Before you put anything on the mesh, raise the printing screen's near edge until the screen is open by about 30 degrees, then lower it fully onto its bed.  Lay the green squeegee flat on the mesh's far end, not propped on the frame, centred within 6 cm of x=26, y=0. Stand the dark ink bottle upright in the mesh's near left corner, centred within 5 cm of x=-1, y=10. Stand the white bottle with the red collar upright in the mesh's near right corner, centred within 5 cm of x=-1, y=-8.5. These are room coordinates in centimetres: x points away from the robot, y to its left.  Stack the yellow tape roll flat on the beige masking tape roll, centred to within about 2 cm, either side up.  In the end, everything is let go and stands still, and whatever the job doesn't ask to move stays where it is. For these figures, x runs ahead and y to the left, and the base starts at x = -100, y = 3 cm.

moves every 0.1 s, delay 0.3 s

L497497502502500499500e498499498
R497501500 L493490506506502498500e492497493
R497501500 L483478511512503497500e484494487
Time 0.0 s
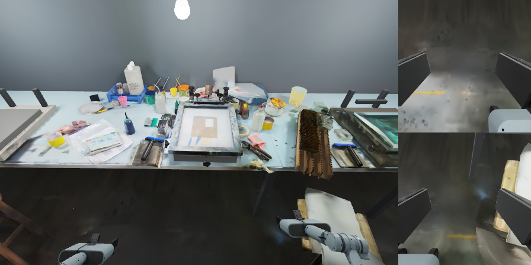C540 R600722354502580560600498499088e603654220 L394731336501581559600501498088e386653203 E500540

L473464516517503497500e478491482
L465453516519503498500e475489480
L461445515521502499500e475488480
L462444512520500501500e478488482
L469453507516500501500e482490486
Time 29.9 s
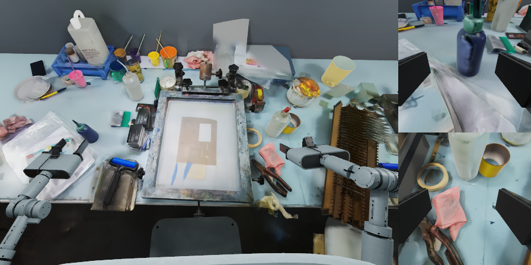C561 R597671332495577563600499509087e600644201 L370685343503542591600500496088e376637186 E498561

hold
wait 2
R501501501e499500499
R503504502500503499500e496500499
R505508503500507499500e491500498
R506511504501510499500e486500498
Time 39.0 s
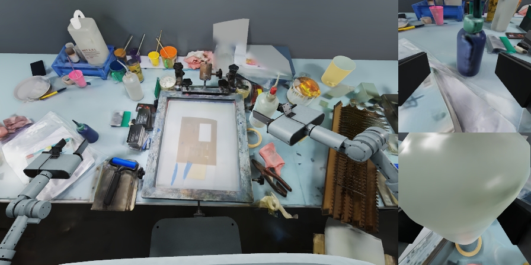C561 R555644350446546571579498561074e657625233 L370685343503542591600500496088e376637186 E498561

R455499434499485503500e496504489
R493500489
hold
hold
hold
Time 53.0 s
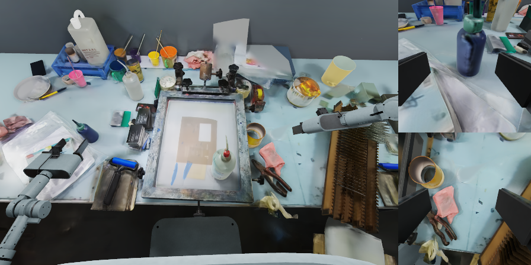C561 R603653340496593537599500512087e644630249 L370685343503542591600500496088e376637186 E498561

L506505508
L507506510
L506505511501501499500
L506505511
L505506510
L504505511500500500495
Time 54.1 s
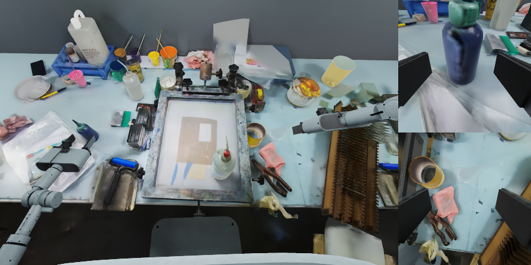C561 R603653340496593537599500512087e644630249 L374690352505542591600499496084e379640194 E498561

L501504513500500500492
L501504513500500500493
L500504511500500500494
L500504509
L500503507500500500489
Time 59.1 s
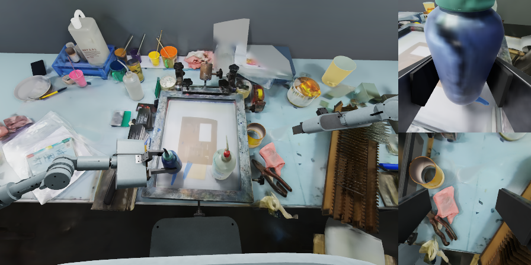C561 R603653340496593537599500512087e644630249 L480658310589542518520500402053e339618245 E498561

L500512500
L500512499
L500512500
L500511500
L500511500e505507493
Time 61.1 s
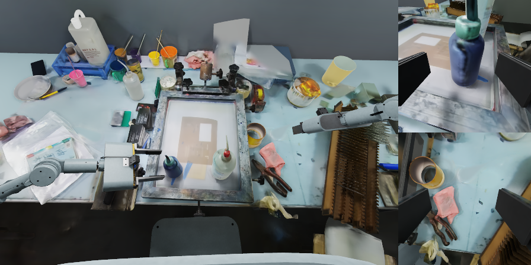C561 R603653340496593537599500512087e644630249 L468659310589543517519499402088e334614240 E498561

L500468538500500504500
L500476529500500503500e503485530
L500482522e501486523
L500491510
L500497503
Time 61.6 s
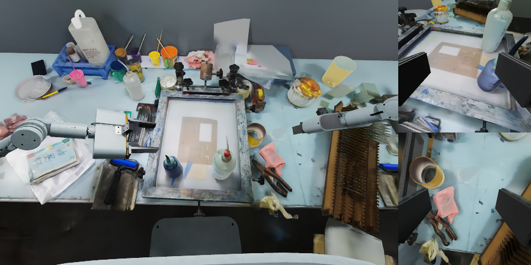C561 R603653340496593537599500512087e644630249 L466642328585550517519500402088e334607255 E498561

hold
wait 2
L498502505499499502500e502501502
L492510520498495504500e507504505
L484518539498490506500e512509508
L475527554496486509500e519514510
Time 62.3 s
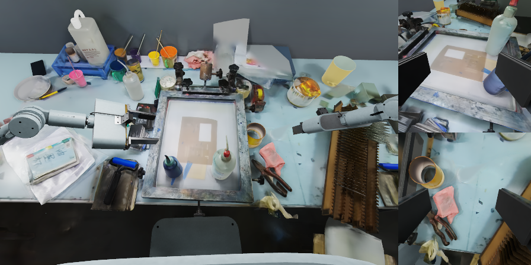C561 R603653340496593537599500512087e644630249 L465639332584551517520500402088e335604260 E498561

L466532566494481511500e525517514
L456535573492476512500e530518516
L449538572490473512500e535519518
L443539568488469511500e538518519
L440539558487467510500e540516519
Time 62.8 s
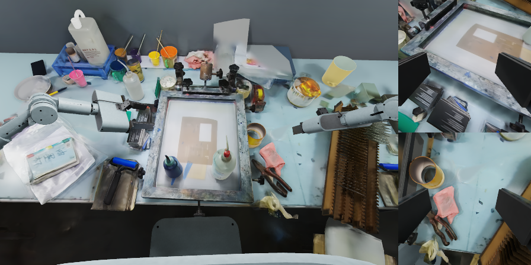C561 R603653340496593537599500512087e644630249 L452653357569566531544496410088e343610265 E498561

L441538544486466510500e541514518
L446537529486467509500e541511517
L453534517487470508500e539509515
L461530506488473507500e535506513
L472524499490478505500e529504510
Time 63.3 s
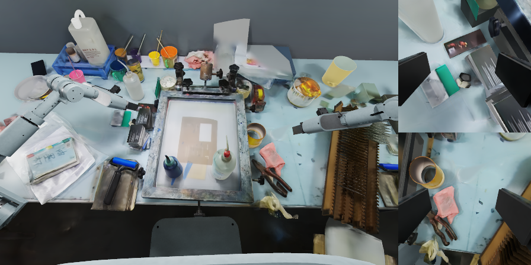C561 R603653340496593537599500512087e644630249 L420675387529586542588493453088e363618274 E498561

L481517496493484504500e522503507
L490510497496490503500e513501504
L498504499498496501500e505500502
hold
hold
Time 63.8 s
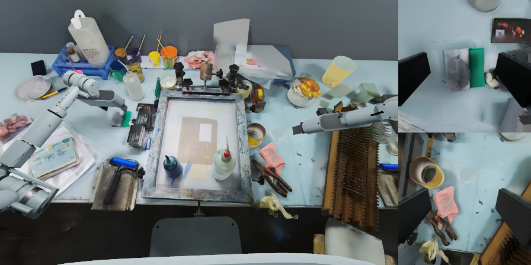C561 R603653340496593537599500512087e644630249 L403688389503595532600499493088e377621279 E498561

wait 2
L500504500
L501509499
L502512499500499500500
L502512499
L502512499500499500500
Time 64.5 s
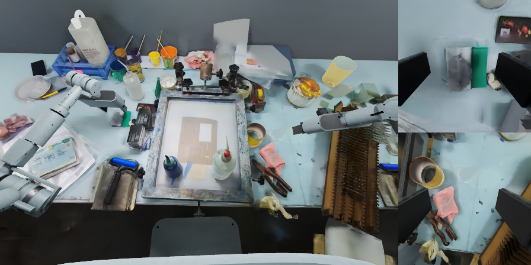C561 R603653340496593537599500512087e644630249 L403689389502595531600499495088e379621280 E498561

L502512499
L502512499
L501511499500499500500
L500510499
L500509499
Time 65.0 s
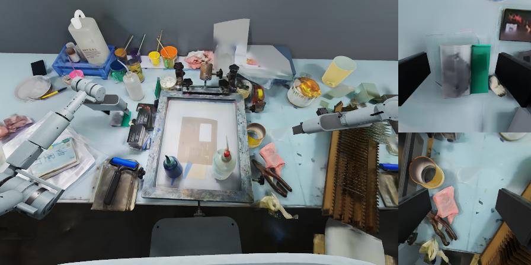C561 R603653340496593537599500512087e644630249 L403695389502595531600499497088e381622279 E498561

L502507500
L504505500
L504503500
L505503500
L503506500
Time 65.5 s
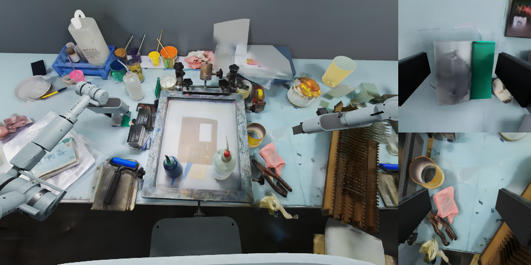C561 R603653340496593537599500512087e644630249 L404700388501595531600499498088e382623279 E498561

L501509499
L499508499
L499506500
L499503500500500500495
L498502500500500500495
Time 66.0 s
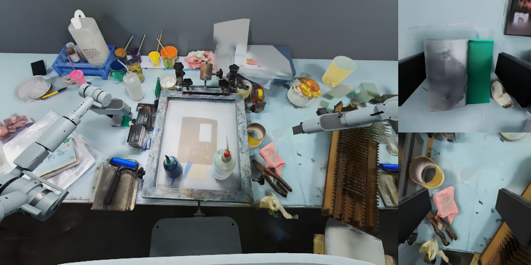C561 R603653340496593537599500512087e644630249 L405703388501595531600499498088e383623279 E498561

L499501500500500500489
L500500500500500500489
L500500500500500500489
L500500500500500500495
L500492500500500500495
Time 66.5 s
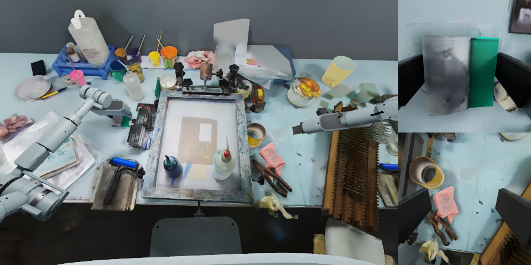C561 R603653340496593537599500512087e644630249 L405704388501595531600499498082e383623279 E498561

L500485500500500500495
L500471501501500500505
L500459501
L506451500500503500500
L513447499500506500500
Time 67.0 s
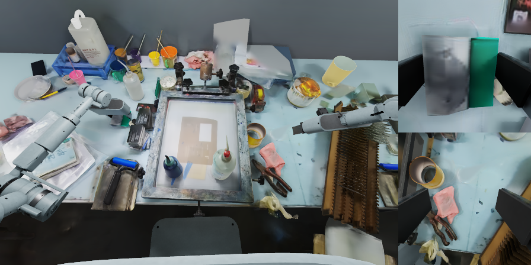C561 R603653340496593537599500512087e644630249 L405700387501595531600499498082e382623279 E498561

L525454499501513499500
L534465497501518499500
L537471495500519500500
L538473494500519500500
L535475495501517500500
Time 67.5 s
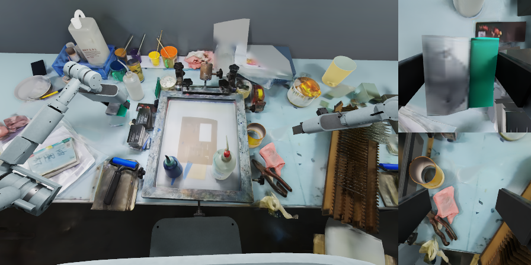C561 R603653340496593537599500512087e644630249 L410678387505595531599499488082e380620281 E498561

L533478495501516500500
L525483497500513500500
L518487498500509500500
L509493499500504500500
L502498500
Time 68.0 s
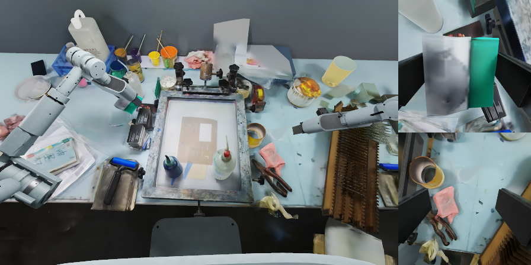C561 R603653340496593537599500512087e644630249 L430664383515595527589499454082e381616286 E498561

hold
hold
hold
hold
L518503500500502500500e508499503
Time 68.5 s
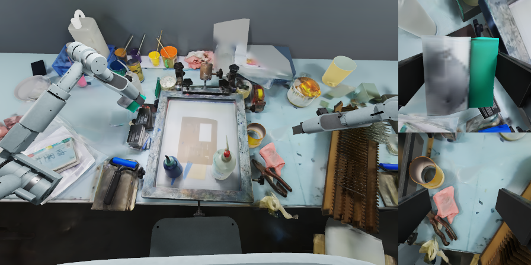C561 R603653340496593537599500512087e644630249 L433661383517595527586499449082e384614289 E498561

L561509499499507498500e529494513
L609513495498512498500e553486523
L636511488498515499500e571478528
L635503482501516500500e575472524
L611497481503513502500e564472517
L568496487502508502500e543479509
L527497495501503501500e518491503
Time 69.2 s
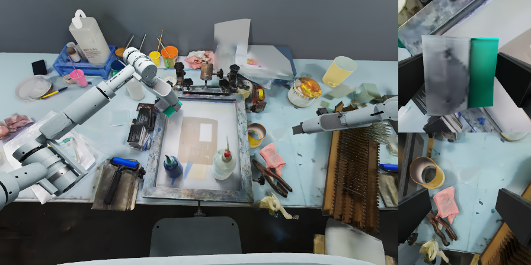C561 R603653340496593537599500512087e644630249 L479667379523595521575497434082e404608297 E498561

L505499499
hold
hold
hold
hold
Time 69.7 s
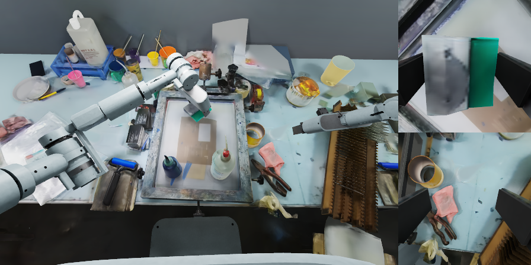C561 R603653340496593537599500512087e644630249 L504666374523595521568499427082e420601300 E498561

L499505500
L499510500
L498511501
L498512500e506511492
L499513500e507511491
L501513498
L499512499
L499512499
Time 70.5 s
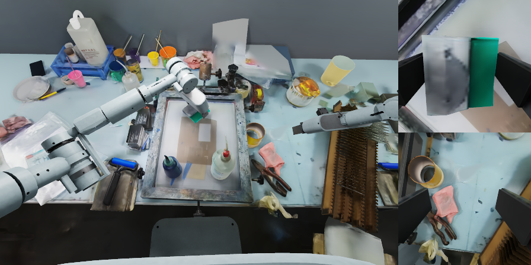C561 R603653340496593537599500512087e644630249 L502671375522595521569500428082e421603299 E498561

L500512500
L500511500
L500508499
L500506499
L499504500500500500514
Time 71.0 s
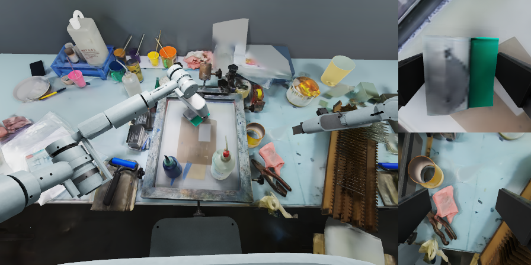C561 R603653340496593537599500512087e644630249 L502677375523595521569499428082e422605297 E498561

L499502500500500500506
hold
hold
L500493500
L500486500
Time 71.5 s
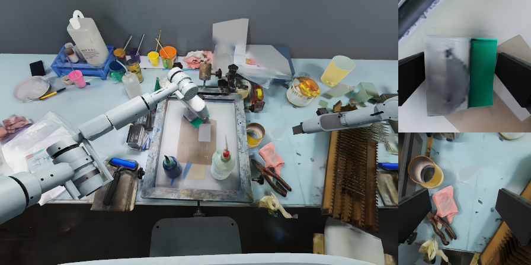C561 R603653340496593537599500512087e644630249 L503679375523595521569499428088e422606297 E498561

L497475500
L494466501
L478466503
L464468503
L457470503e469505500
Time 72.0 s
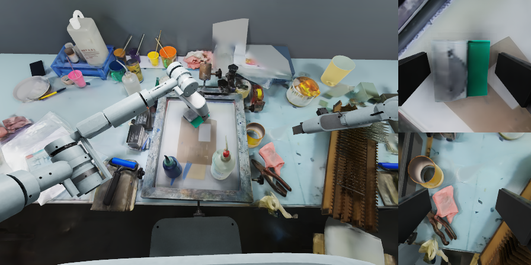C561 R603653340496593537599500512087e644630249 L502672374523595521568500427088e420605298 E498561

L457470504e470503499
L458471503
L457471503
L457471503
L457471503
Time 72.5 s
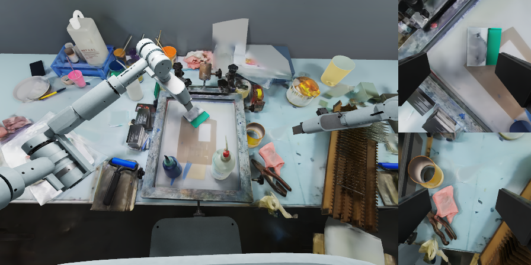C561 R603653340496593537599500512087e644630249 L483655375523595521569500427088e407605299 E498561

L460473503e481499498
L463474503e486499498
L474481502
L481487501
L491493501
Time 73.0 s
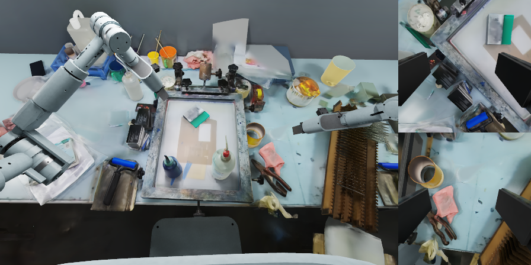C561 R603653340496593537599500512087e644630249 L461640377523595521569500427088e393603300 E498561

L497498501
hold
hold
hold
hold
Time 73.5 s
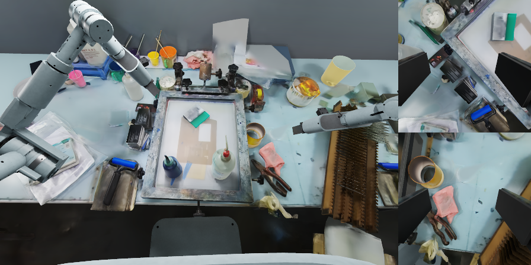C561 R603653340496593537599500512087e644630249 L455636377523595522569500428088e390602300 E498561

hold
hold
hold
hold
hold
